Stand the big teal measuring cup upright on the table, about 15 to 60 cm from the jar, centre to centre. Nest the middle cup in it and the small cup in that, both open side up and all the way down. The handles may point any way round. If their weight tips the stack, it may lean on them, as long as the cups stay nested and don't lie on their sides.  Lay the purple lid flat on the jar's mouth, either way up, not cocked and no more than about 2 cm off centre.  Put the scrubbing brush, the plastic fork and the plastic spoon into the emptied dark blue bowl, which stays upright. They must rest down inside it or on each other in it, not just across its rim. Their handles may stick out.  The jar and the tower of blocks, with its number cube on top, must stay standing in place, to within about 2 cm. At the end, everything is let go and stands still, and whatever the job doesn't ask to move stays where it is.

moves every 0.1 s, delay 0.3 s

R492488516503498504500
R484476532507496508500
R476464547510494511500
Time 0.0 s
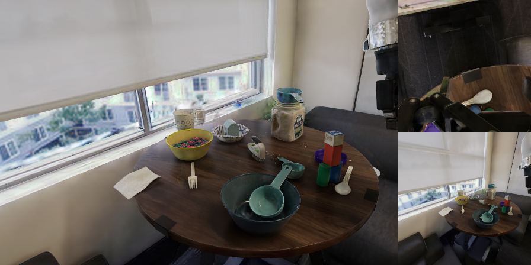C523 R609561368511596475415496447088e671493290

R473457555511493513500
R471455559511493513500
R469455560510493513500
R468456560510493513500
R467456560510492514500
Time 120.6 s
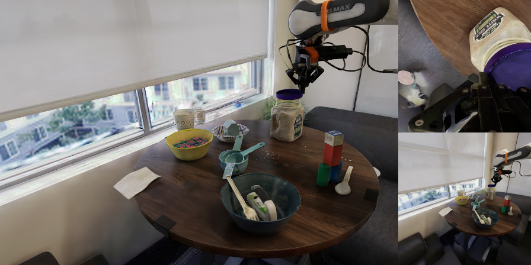C523 R594564469504598522400503504004e628512341

R496504505501498504497
R496504505502498504497
R497504505502498504497
R497503504502498504497
R497502503501498504497
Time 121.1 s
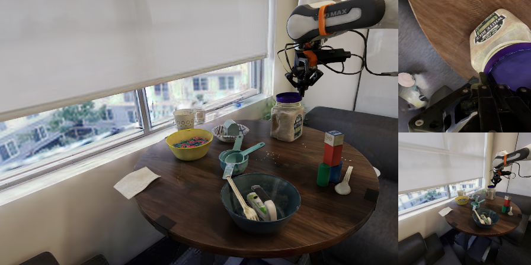C523 R594567470504598521400503504004e627513342

R497502502501498504497
R497502502501498504497
R497502502501498504497
R498501501501498503497
hold
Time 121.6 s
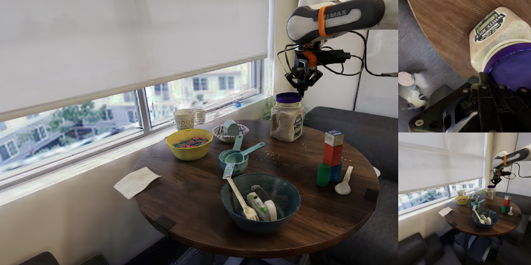C523 R594568470504598521400503505004e627513342

hold
hold
R500499498
R500499498
R500499498
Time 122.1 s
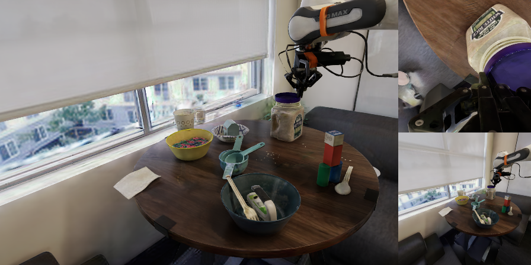C523 R593568471500597523400500503004e628513341

hold
hold
R500499499499500499517
R500499499499500499517
R500499499499500499515
R501499499499500499506
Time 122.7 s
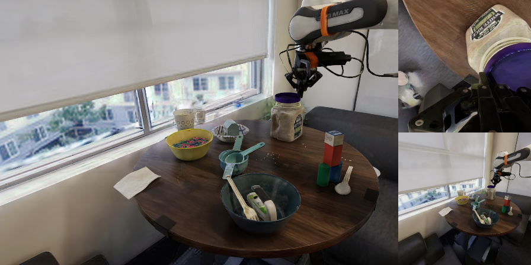C523 R593568471500597523400499503004e628513341

hold
hold
R501498501
R500498502
R501498502
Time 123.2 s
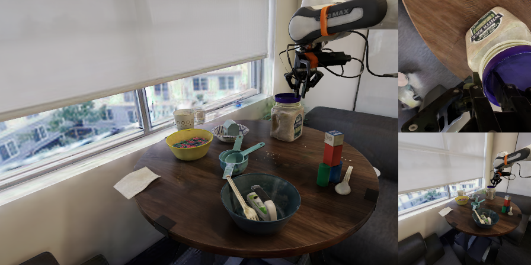C523 R593568470500598522400500503020e628513341

R501499503
R501500503
R502501503
R502501503
R501502502
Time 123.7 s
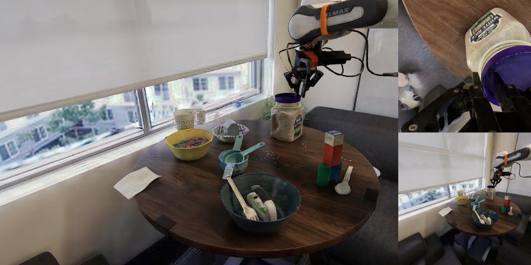C523 R593568470500598521400500502020e628513341

R500502502
hold
hold
hold
hold
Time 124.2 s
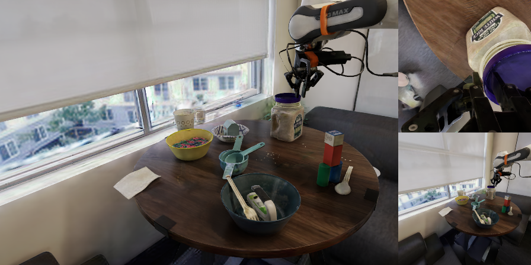C523 R593568471500598521400500503020e628513341

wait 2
R501496500
R500492500
R501477498
R501463496
R503468490500501501500
R504478485499502501500
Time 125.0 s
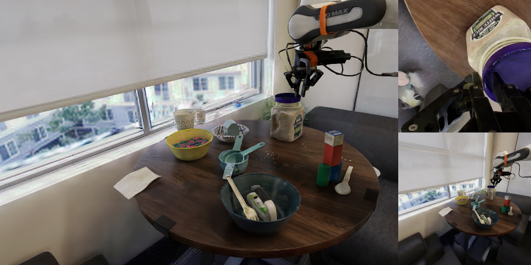C523 R593567471501598522400500502020e628513342

R508497472496505503512
R510509460494509504512
R511517450492511506510
R508516453493509506500
R508516450492510507500
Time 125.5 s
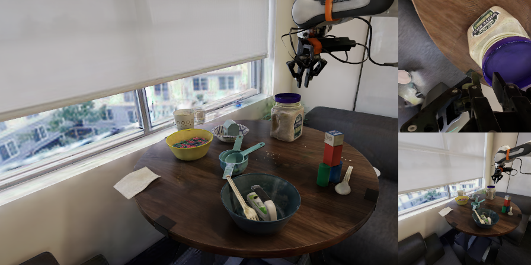C523 R595558468501598521400500504027e630511341

R509517448491512508500
R510518447490514508500
R511521444489515508500
R511522442489515508500
R510523441489515507500
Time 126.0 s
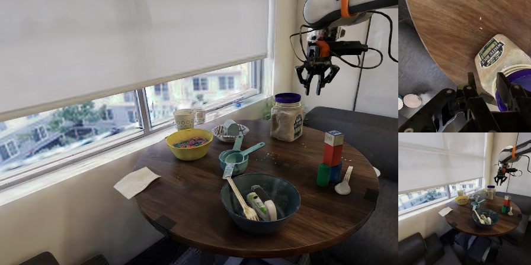C523 R599563455498599511402496517032e635504333

R509525441488515507500
R508526441488515507500
R508527443488514506500
R508529444488514506500
R508530444487515505500
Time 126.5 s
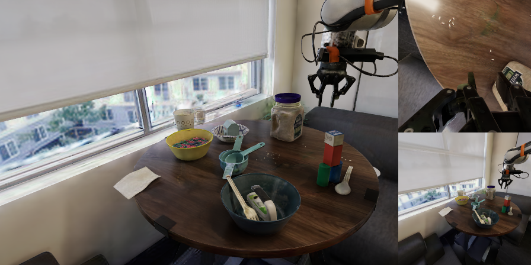C523 R603570439493600499407494536032e644499326

R507530446488515505500
R505530447489514505500
R503528451490512505500
R500524456492510504500
R497518466495507504500
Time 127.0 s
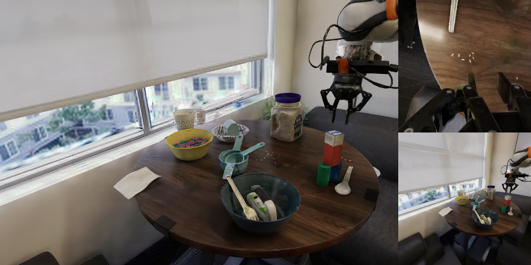C523 R608580424488598485415498552032e652496321

R495515471497506504500
R495513474498505504500
R495513476499504503500
R495512477499504503500
R494511479500503503500
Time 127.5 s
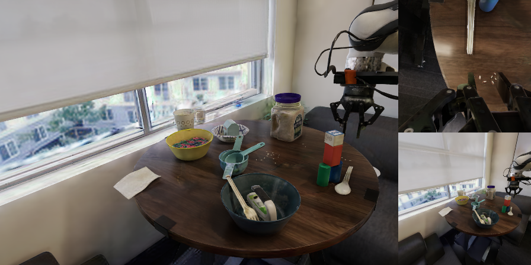C523 R611587414485596477420502559032e657494318

R494510480500502502500
R495509480501502502500
R495507482
R495507483
R495506484
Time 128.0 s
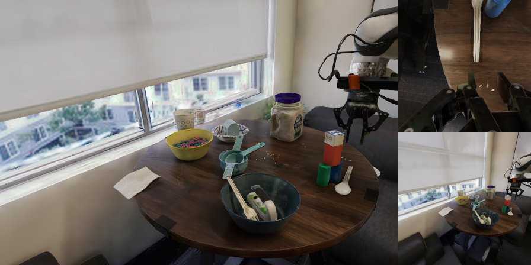C523 R612590410484596476421502561032e660494316

R494506485
R494505487
R493505488
R493504489
R494504489
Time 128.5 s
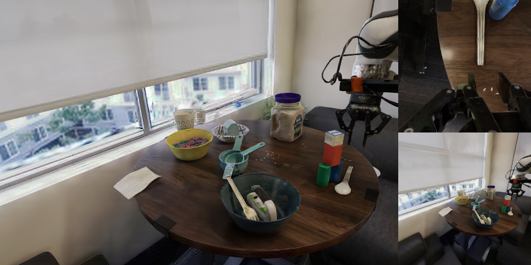C523 R612591408483596476421502561032e662493315

R495503490
R497502492
R499501496
hold
hold
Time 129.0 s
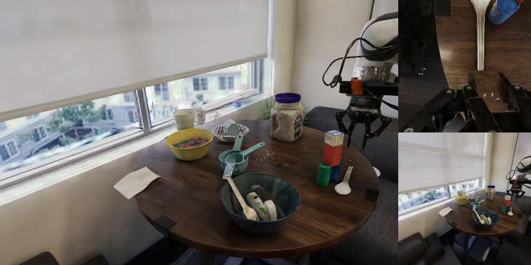C523 R611592406482596477422501562032e664493314

R500500502
R500501502
R500501502
R500501502
R500501502
R500501502
R500501502
R500501502
R500500502
R500500502
R500499502
R500499502
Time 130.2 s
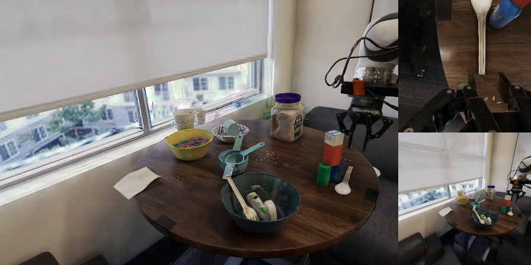C523 R610592405481596477422500562032e665493313

R500499502
hold
hold
hold
hold
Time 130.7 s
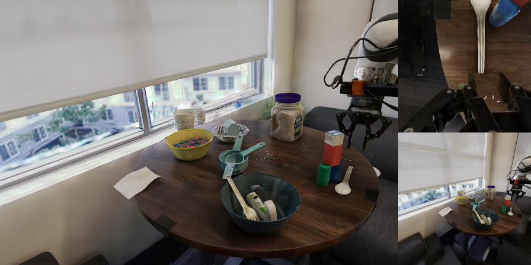C523 R610592405482596477422500562032e665493313

hold
R499508497
R497517495
R496525493
R494530492
R493529491
R492524491
R493520492500499503500
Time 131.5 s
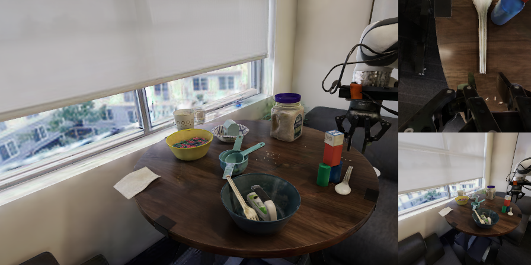C523 R611595405483596477422501563032e663493314

R493515493500499503500
R494511494500499503500
R494509495500499503500
R494509495500499503500
R494510494500499503500
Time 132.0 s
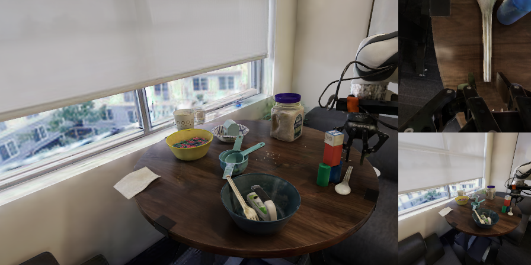C523 R610603403484596477422502563032e661493315

R494511494500498503500
R494510494501498503500
R494509495501499503500
R494507495500499503500
R495505495500499503500
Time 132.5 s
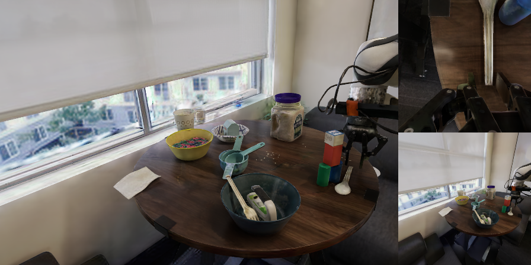C523 R609605403484596476422503563032e660493315

R495504496500499503500
R495503496500499503500
R495503496500499503500
R496503496
R498502497
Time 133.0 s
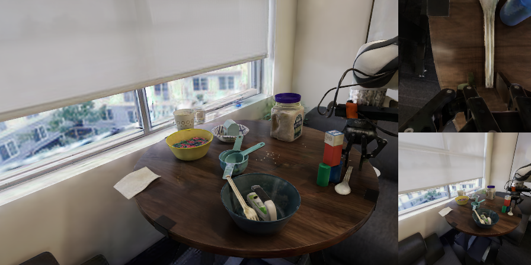C523 R609607403484596477422502563032e660494316

hold
hold
hold
R501500499500500500468
R501500499500500500468
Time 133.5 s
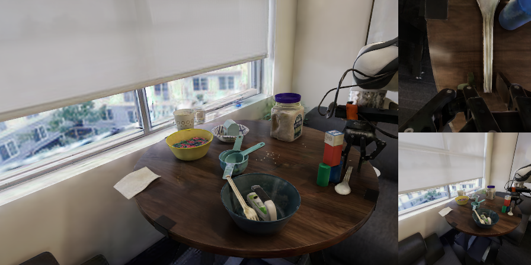C523 R608607402482596476421501562032e659494316

R501500498500500500471
R502500498500500500481
R502500499500500500490
R502500499500500500491
R502500499500500500491
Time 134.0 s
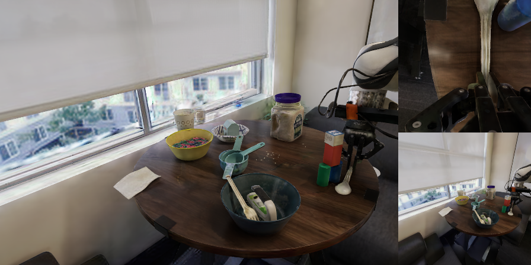C523 R607607402482596477421500562010e660494315

R502500499
R502500499
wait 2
R502494500
R503487499
R505475498
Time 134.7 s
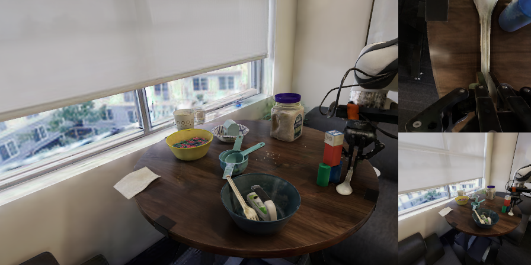C523 R607607401481595477422500562010e661493315

R507463496
R507460495
R506460495
R505470497
R503481499499502498491
R502489500498502497491
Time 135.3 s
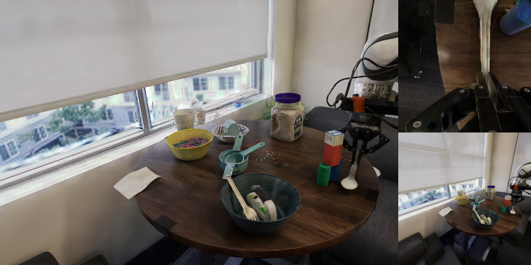C523 R609601401481595478421498561010e665493312

R502493500498502496491
R502494501498502496491
R502494502499501496491
R501495503499501497491
R500496503
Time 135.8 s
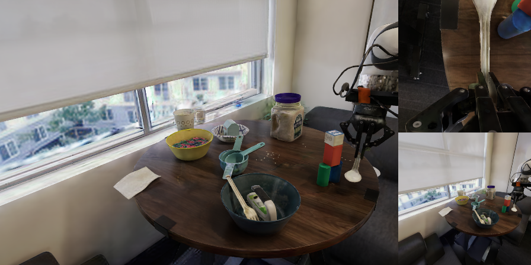C523 R610596399479595478421497561010e669493310

R500499503
R500501502
R500502501
R499502500
hold
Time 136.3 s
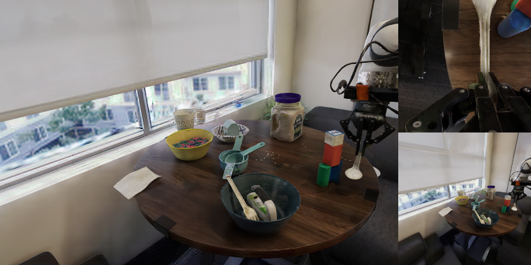C523 R610594400482596477422500562009e669493310

hold
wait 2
R500489497
R500479495
R496459487502497501491
R491442480504494502491
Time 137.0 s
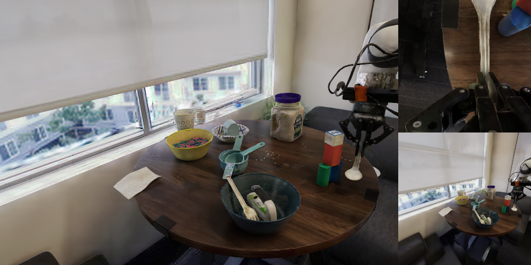C523 R610594400483596477422501562009e668493310

R482432471507489502491
R477429466509486503491
R471433462511483503491
R467439461511481502491
R459447462511480501491
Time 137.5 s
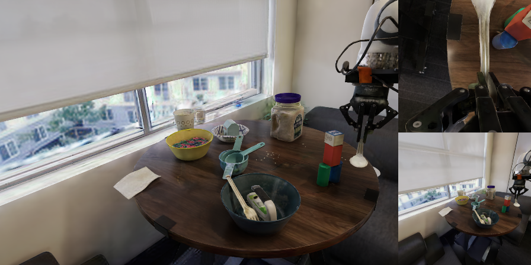C523 R606579396485597479417499556009e673493306

R453454465511479500491
R452469473510482499491
R453481481509484498491
R456489487507485498491
R469496495505490498491
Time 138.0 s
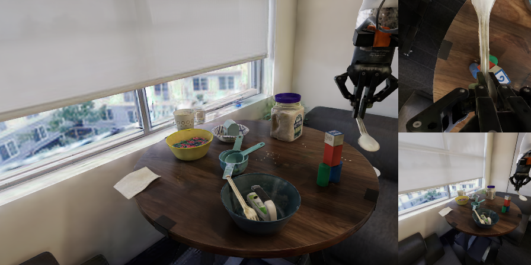C523 R590556382487599490406491533009e680494300

R467501500505489498491
R463505503506488499491
R455506503507486499491
R461506504506488499491
R459511507506487499491
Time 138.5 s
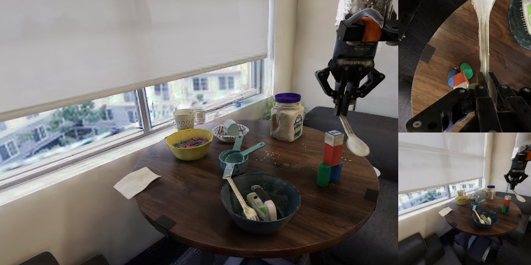C523 R576552375491599496402492518009e674493301

R457514511506486499491
R454518513507485499491
R462515512506488499491
R462519514506488499491
R462521517506487499491
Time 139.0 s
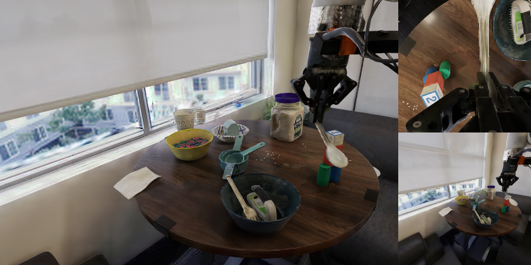C523 R562555375494600501400493503009e665492304

R460525519506485499491
R467521517505488499491
R467524517504490499491
R466527518504490499491
R464530519504490499491
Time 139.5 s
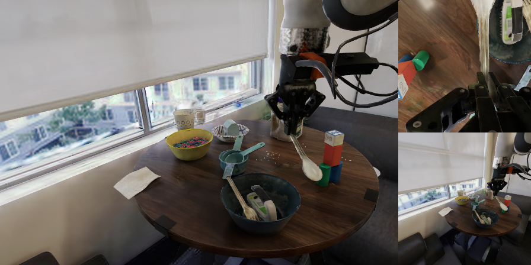C523 R550563378496600506401497489009e653493307

R470525516504492500491
R475527514503494500491
R481526511502495501491
R486522509501496501491
R490521507501497502491
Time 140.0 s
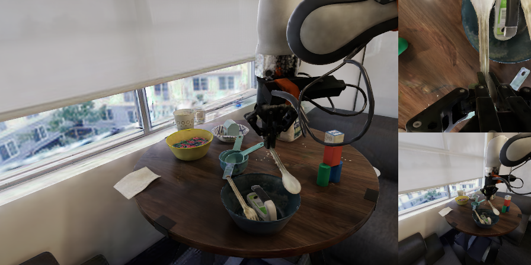C523 R540573382498600510402500481009e642495311

R493519506501497502491
R495517505501497502491
R498517503500497502491
R499515503500497502491
R500515502500497503491
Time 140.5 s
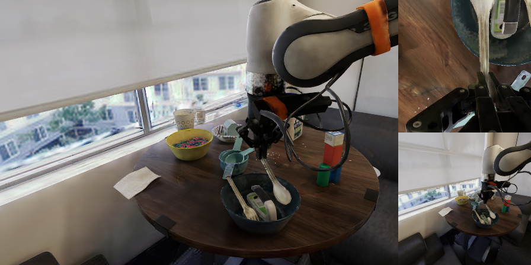C523 R536581384499599511402501479009e637497312

R500514502500497503491
R500512502500498503491
R500511502500498502491
R500510503500498502491
R499508503500498503491
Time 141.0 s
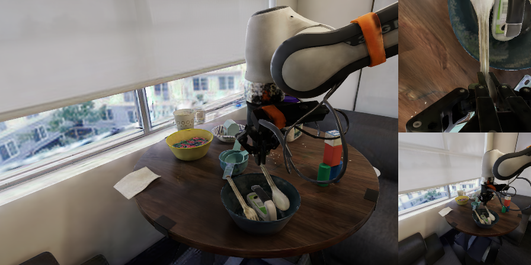C523 R535585384499599511402501479009e636497313

R499507503500498503491
R500505502500498503491
R500505502500498502491
R500504502500498502491
R500504502500498502491
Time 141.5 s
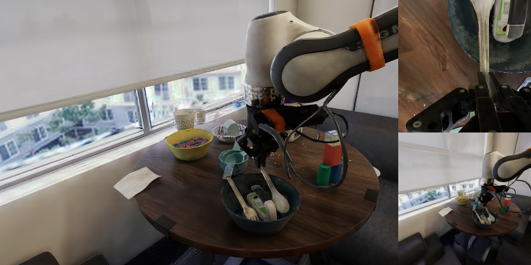C523 R535586384499599511402501479009e635497313

R501504502500498502491
R501503501
hold
R501499498
R501498497
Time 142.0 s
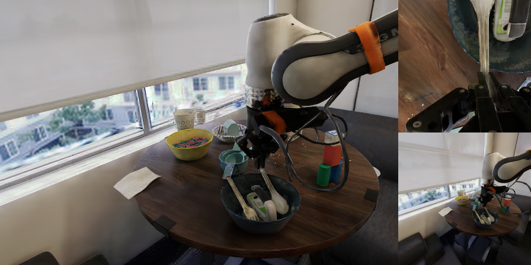C523 R535588385498599512403501478009e635497313

R501498498
R501498498
hold
hold
R500500499500500500514
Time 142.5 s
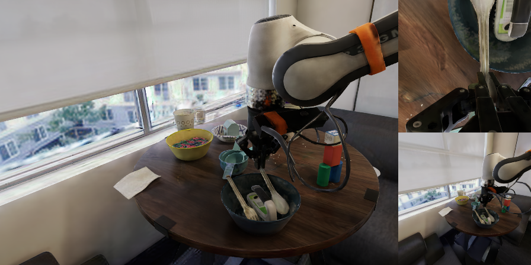C523 R535588385497599512403500477009e636497313

R500500500500500500513
R500501500500500500513
R500500501500500500505
hold
hold
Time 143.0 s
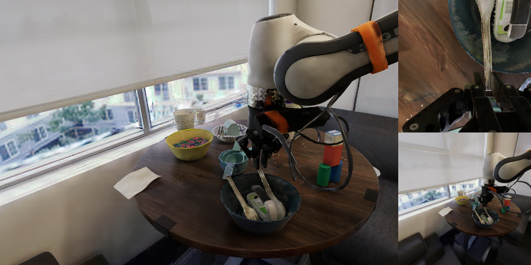C523 R535587385497599512403499477020e636497313

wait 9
R499488500
R499477500
R501465499
R504457497
R509454494499500498540
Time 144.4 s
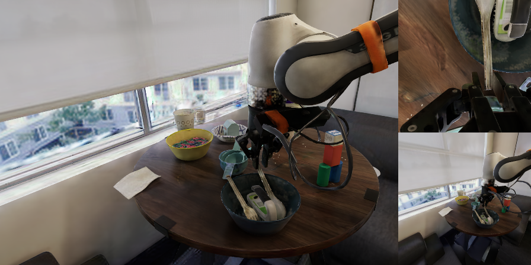C523 R535587385496599512403499477022e637497313

R512455492499500498540
R514461491499500497540
R515467491499500497540
R513475493500500497540
R512481495500501497536
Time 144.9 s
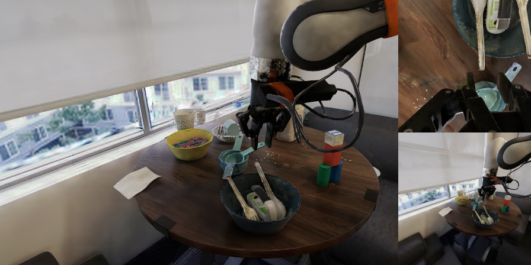C523 R536571384494599512403497477039e641495311

R509489497501501497527
R507495499501501496518
R506499500501501496509
R505500501501501496500
R505500502501501496500
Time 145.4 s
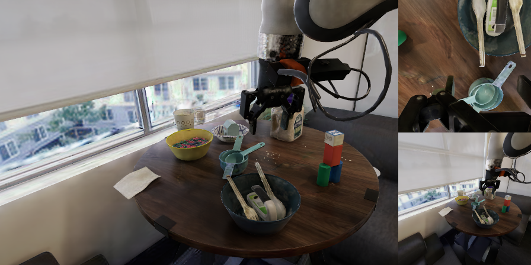C523 R539563381493599511403496476083e645494310

R505500502501501496500
R504500502501501497500
R501499502
hold
R498500502
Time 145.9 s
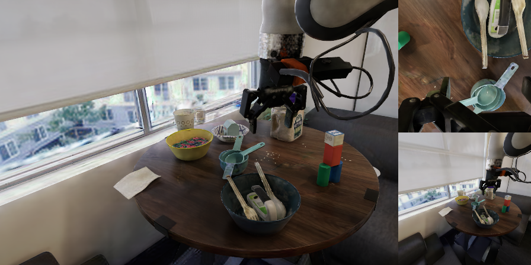C523 R540563381495599510403498476088e645494309

R498501501
R498502501
R499502501
hold
hold
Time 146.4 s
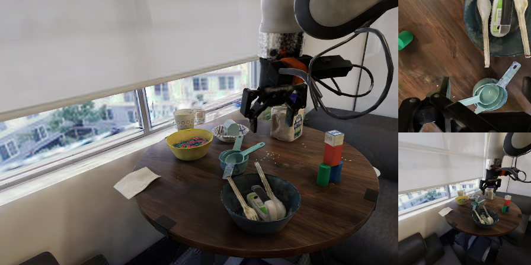C523 R541562381497599511403499477088e645494310

hold
hold
hold
hold
hold
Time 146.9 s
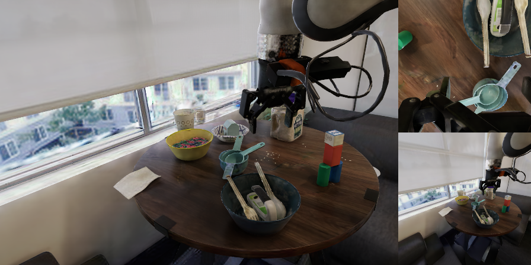C523 R540563382497599511403499477088e644494310

hold
hold
hold
hold
hold
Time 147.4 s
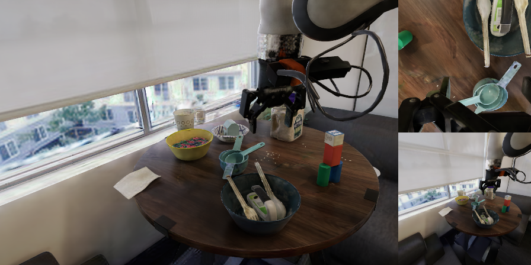C523 R540563382497599511403499477088e644494310

hold
hold
hold
hold
hold
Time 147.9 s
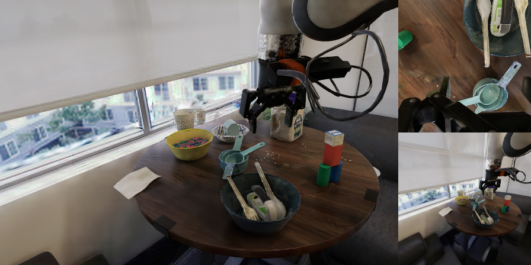C523 R540563382497599511403499477088e644494310

done
